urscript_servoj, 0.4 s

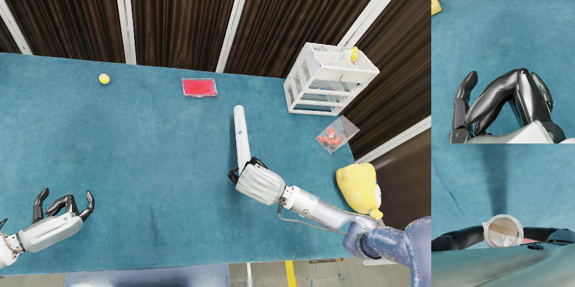R joints 31 -80 0 -56 -126 79 -38, 395 -240 126, 58 3 -81, 11 99 12, 35, tips -6 96 114, -21 127 137, -23 80 86, -37 79 74, -49 78 59. L joints -24 -80 3 -84 120 62 97, 320 200 122, 78 18 -60, 5 -97 -22, 75, tips 29 80 127, 43 143 136, 40 80 83, 47 80 63, 64 78 55. Camera 134 -27 753, 47 -18 -86, -3 -98 19
servoj([0.5385, -1.4024, -0.0078, -0.9758, -2.1946, 1.3750, -0.6553]) # right
rq_move(169) # right
set_thumb([-0.006, 0.096, 0.114]) # right
set_index([-0.021, 0.127, 0.137]) # right
set_middle([-0.023, 0.080, 0.086]) # right
set_ring([-0.037, 0.079, 0.074]) # right
set_little([-0.049, 0.078, 0.059]) # right
servoj([-0.4234, -1.3995, 0.0577, -1.4737, 2.0979, 1.0850, 1.7009]) # left
rq_move(66) # left
set_thumb([0.029, 0.080, 0.127]) # left
set_index([0.043, 0.143, 0.136]) # left
set_middle([0.040, 0.080, 0.083]) # left
set_ring([0.047, 0.080, 0.063]) # left
set_little([0.064, 0.078, 0.055]) # left

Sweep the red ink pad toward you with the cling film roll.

servoj([0.7057, -1.4028, 0.1503, -1.0857, -1.9295, 1.1919, -0.4058]) # right
rq_move(255) # right
rq_move(74) # left
